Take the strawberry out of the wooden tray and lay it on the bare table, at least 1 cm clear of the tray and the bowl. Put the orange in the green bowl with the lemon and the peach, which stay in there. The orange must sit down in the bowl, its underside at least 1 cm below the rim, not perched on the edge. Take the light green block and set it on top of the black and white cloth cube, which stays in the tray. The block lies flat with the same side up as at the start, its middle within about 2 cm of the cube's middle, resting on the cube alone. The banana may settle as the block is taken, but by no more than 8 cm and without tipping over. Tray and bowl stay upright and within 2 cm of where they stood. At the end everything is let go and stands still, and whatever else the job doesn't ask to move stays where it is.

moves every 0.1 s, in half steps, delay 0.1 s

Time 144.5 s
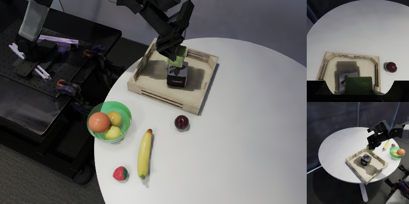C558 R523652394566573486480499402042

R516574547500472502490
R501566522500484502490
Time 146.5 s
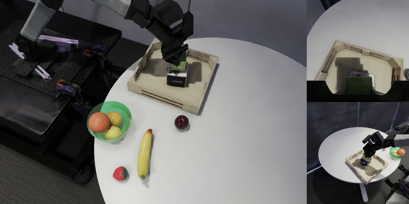C558 R525666400567574494493499400053

R494444501499500492531
R486386500500502486511
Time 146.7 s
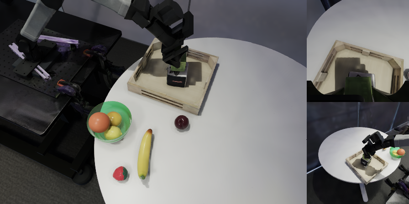C558 R524666400566575494493499400075

R476340501498502484500
R474292500497502475500
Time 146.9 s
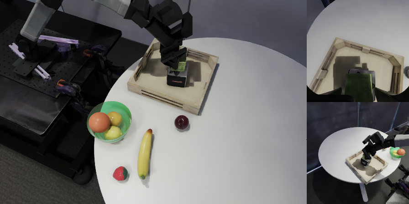C558 R521663401564576494493499400075

R480294501498502471500
R484318500498502473500
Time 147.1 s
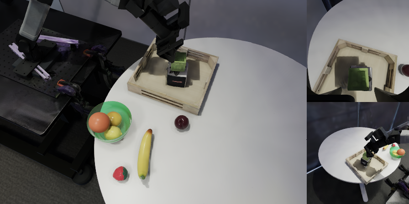C558 R518648401568573494493499400075

R486402500499500490500
R486476500501500504500
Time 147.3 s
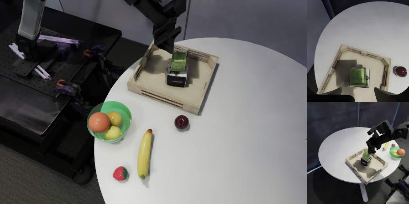C558 R517643401569573494493499400075

R492494501
R500486500
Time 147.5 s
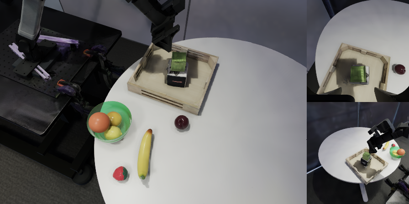C558 R516644401566575494493499400075

R504484499
R504482499
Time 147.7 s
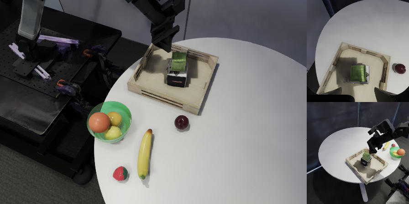C558 R516644401566575494493499400075

R504482499
R504482499
R506482499
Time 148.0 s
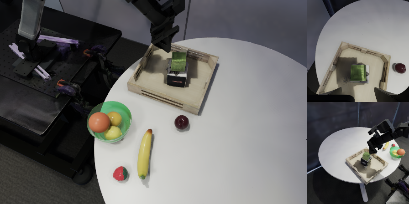C558 R515644401566575495493499400075

R507482497
R504488499
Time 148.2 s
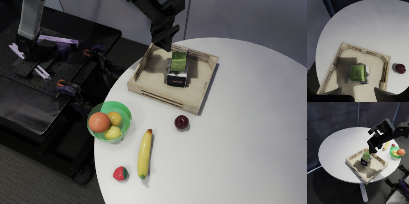C558 R516643401567574495493499400075

R502490498
R500496498
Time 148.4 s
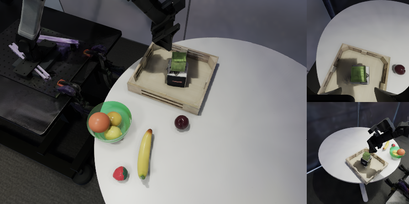C558 R516643401567574495493499400075

R500496498
hold
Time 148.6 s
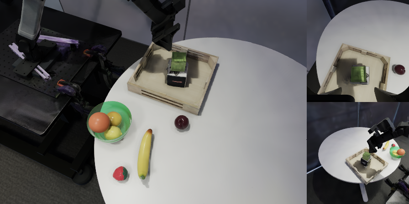C558 R516642401567574495493499400075

hold
hold
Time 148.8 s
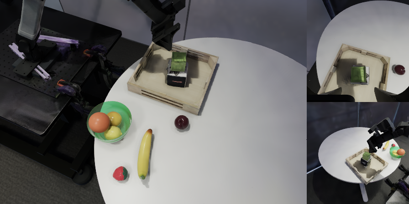C558 R516642401567574495493499400075

hold
hold
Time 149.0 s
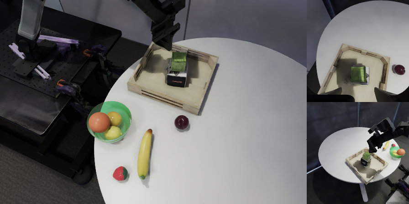C558 R516642401567574495493499400075

hold
hold
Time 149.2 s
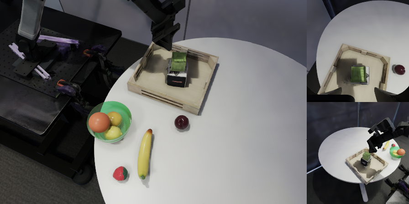C558 R516642401567574495493499400075

hold
hold
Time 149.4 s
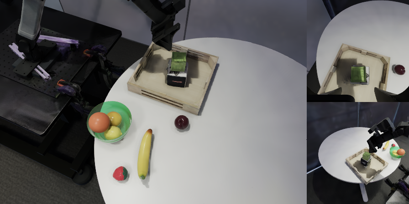C558 R516642401567574495493499400075

hold
hold
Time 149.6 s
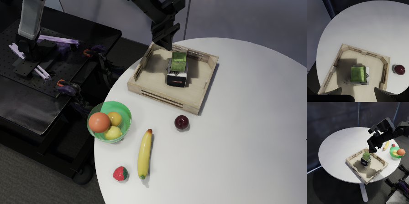C558 R516642401567574495493499400075

done
